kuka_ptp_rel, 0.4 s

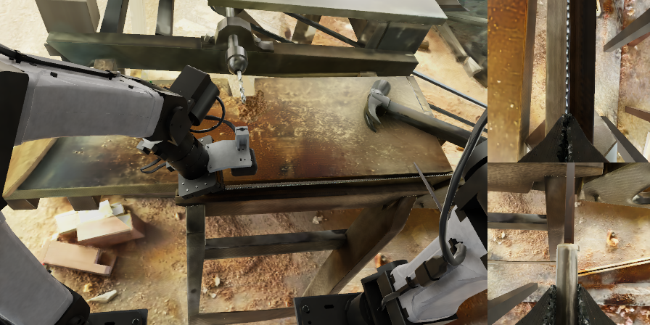R joints -87 83 37 -43 -34 -91, 106 -417 41, 56 2 -83, 5 -100 1, 15. L joints -33 95 51 -32 20 51, 234 -2 40, 0 -41 -91, -100 -5 2, 2. Camera -86 5 585, 57 -9 -82, -8 -100 5

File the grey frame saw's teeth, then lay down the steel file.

R: PTP_REL {A1 7.55, A2 -0.81, A3 -0.60, A4 4.12, A5 1.05, A6 8.73}
R: GRIP(0.0)
L: GRIP(0.0)
